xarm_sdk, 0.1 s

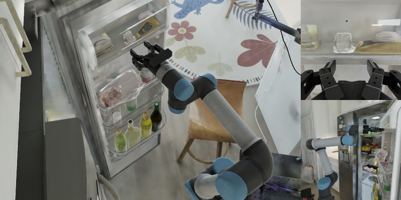R 508 95 1458, 100 -5 -6, -5 -100 0, 62. Camera -283 703 2588, 42 -35 -84, -65 -76 0
arm.set_servo_cartesian([507.5, 94.5, 1457.9, -176.2, -86.7, -6.4])
arm.set_gripper_position(618)

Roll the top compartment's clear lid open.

arm.set_servo_cartesian([507.7, 107.9, 1469.9, -176.2, -87.6, -6.4])
